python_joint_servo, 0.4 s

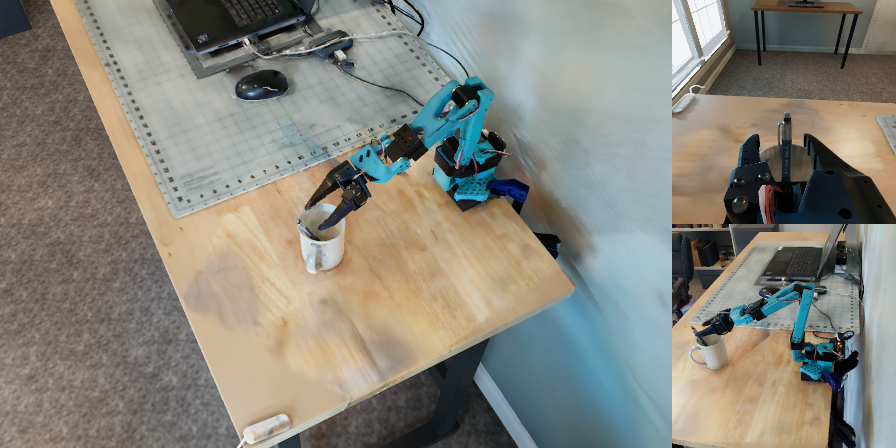R joints 0 -13 44 -12 93, 297 8 134, 94 0 -33, 1 -100 2, 33. Camera 585 578 1024, -28 -50 -82, -87 49 0
arm.servo_j([-0.002, -0.229, 0.765, -0.201, 1.628])
arm.gripper.move(0.033)

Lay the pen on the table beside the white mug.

arm.servo_j([-0.009, -0.109, 0.662, -0.218, 1.624])
arm.gripper.move(0.034)
